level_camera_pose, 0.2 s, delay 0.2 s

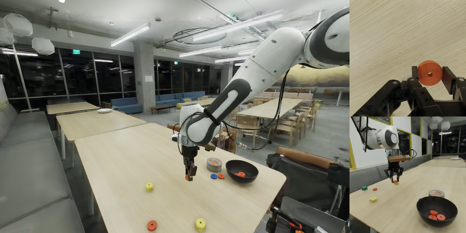R 64 439 584, 1 100 -1, 21 -1 -98, 36. Camera 547, 0 24 97, 100 1 0
R516610396501600499521499402036

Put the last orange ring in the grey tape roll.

R541608423500600500475500403000
